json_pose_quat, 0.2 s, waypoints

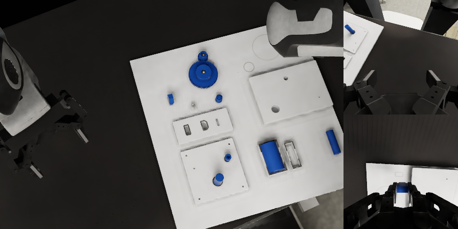R 465 -402 78, 2 1 -100, -100 10 -2, 19. L 421 119 189, -46 -12 -88, -26 97 0, 85. Camera 168 33 1017, 28 -13 -95, -42 -91 0
{"right": {"position": [0.465, -0.402, 0.078], "rotation": [0.008, -0.672, 0.741, -0.003], "gripper": 0.019}, "left": {"position": [0.421, 0.119, 0.189], "rotation": [0.243, 0.128, -0.961, 0.030], "gripper": 0.085}}

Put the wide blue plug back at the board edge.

{"right": {"position": [0.472, -0.410, 0.058], "rotation": [0.001, -0.671, 0.741, -0.001], "gripper": 0.000}}
